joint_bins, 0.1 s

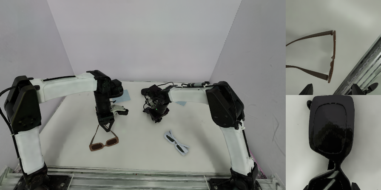R joints 43 125 94 -44 5 5, 357 -89 39, 24 11 -96, 60 -80 6, 45. L joints -42 108 92 -82 9 22, 221 165 132, -21 -1 -98, -88 -43 19, 49. Camera -178 -8 679, 76 0 -66, 1 -100 1

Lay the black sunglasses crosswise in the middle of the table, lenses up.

127 130 131 127 121 113 93 128 128 128 128 128 128 129
